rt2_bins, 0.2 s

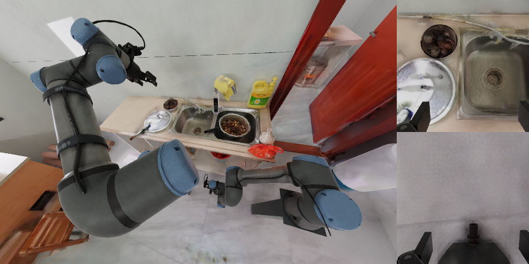R 99 101 -771, 2 7 -100, 100 -9 1, 87. L 367 464 431, 49 2 -87, 2 -100 -1, 87. Camera -116 -3 746, 53 26 -80, 26 -96 -14

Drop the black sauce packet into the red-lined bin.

0 128 128 126 128 129 129 0 128 128 128 128 128 128 1
